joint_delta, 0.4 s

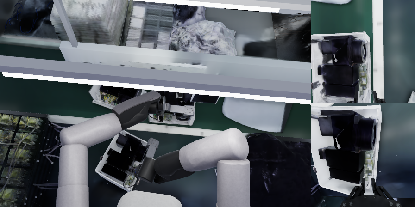R joints 116 -5 -131 -111 -143 -19 -23, 264 102 130, 9 27 -96, -32 -90 -29, 15. L joints -87 12 106 -66 -34 45 -42, 556 4 139, 27 -12 -95, -96 -1 -27, 37. Camera 44 12 1291, 44 2 -90, 9 -100 2

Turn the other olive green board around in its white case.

R554518510470523515496501 L500500500500500500500501
